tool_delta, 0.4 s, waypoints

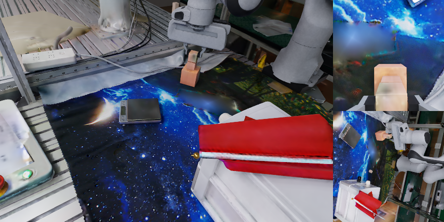R 120 331 692, 1 100 0, -92 1 38, 30. Camera 453, 4 66 75, 100 -6 0

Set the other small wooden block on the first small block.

R500500500500500501532
